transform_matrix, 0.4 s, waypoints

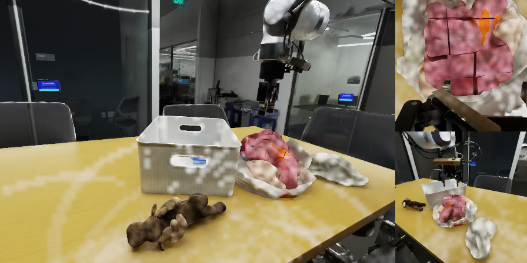R 545 50 225, -1 0 -100, -51 86 1, 87. Camera 20 549 334, 87 -41 -26, -41 -91 6
matrix: -0.857 -0.515 -0.013 0.545 -0.515 0.857 0.002 0.050 0.010 0.009 -1.000 0.225; gripper: 0.087

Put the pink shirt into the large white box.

matrix: -0.838 -0.545 -0.003 0.549 -0.545 0.838 0.001 0.024 0.002 0.002 -1.000 0.206; gripper: 0.088
